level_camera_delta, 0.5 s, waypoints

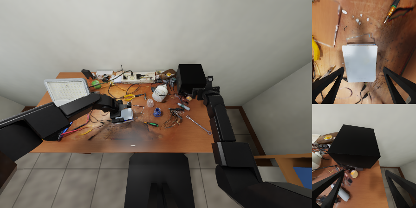R 293 502 395, 8 53 85, 99 -13 -2, 99. L -226 610 268, 20 98 5, 21 1 -98, 96. Base. Camera 668, 0 87 50, 100 0 0

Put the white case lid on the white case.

L498445503500499500504
